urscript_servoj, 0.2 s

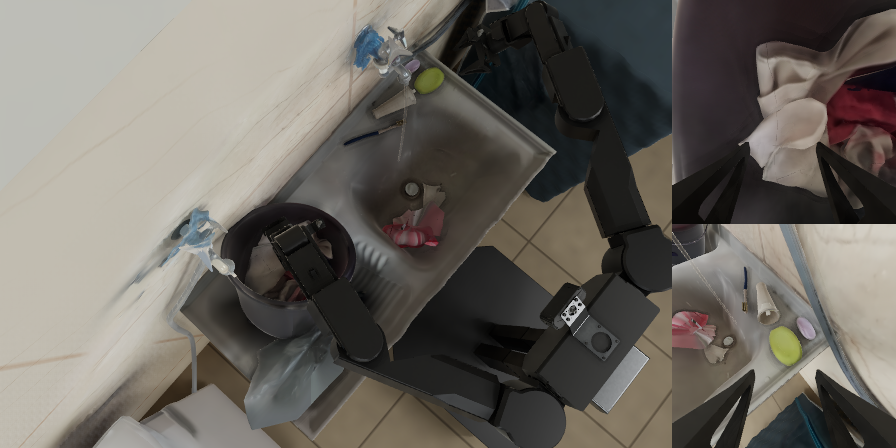R joints -86 34 105 0 -58 85 -6, 608 -426 320, 44 58 -69, 79 -61 0, 68. L joints 94 -20 -108 37 11 -71 -2, 641 257 283, 23 5 -97, -93 30 -20, 75. Camera 414 296 1615, 12 -13 -99, -75 -66 -1
servoj([-1.5033, 0.6017, 1.8365, -0.0073, -1.0163, 1.4900, -0.1016]) # right
rq_move(81) # right
servoj([1.6352, -0.3422, -1.8867, 0.6517, 0.1872, -1.2434, -0.0382]) # left
rq_move(64) # left

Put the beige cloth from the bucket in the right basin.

rq_move(77) # right
servoj([1.6354, -0.3422, -1.8872, 0.6518, 0.1873, -1.2431, -0.0370]) # left
rq_move(63) # left
